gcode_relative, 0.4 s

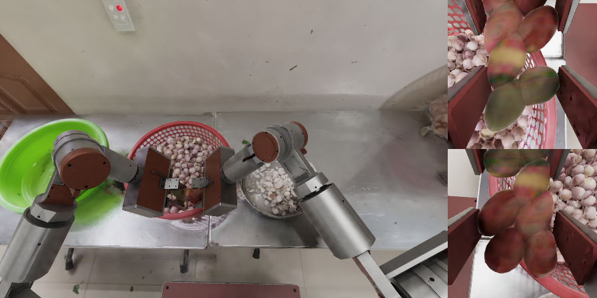R 508 90 208, -2 53 -85, 100 3 -1, 53. L 505 144 212, 1 -46 -89, -100 -1 0, 47. Camera 303 3 796, 52 3 -85, 1 -100 -2

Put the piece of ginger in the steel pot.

T1 G91 G1 X0.0 Y0.0 Z0.0 A-0.1 B-0.1 C0.0 S12.5
T2 G91 G1 X1.1 Y-1.4 Z0.2 A0.2 B-0.1 C-0.3 S9.6
